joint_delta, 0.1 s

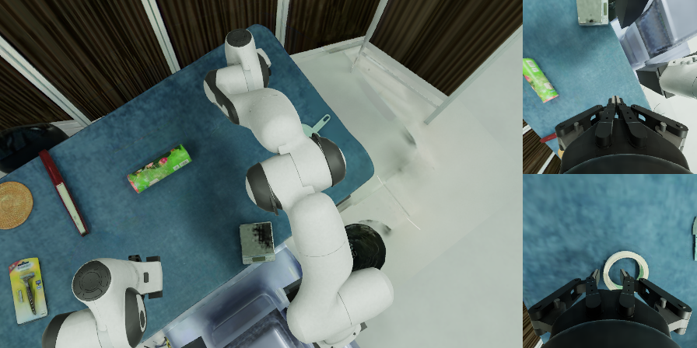R joints -6 50 -5 -80 4 129 33, 712 -373 33, -3 0 -100, -100 -1 3, 43. L joints -10 -45 -10 -164 -8 119 53, 281 148 245, 0 0 -100, -93 37 0, 1. Camera 133 -114 1313, 23 -13 -97, -49 -87 0

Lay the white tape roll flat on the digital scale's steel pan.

R497516503514505512501501 L510496517510515484525499
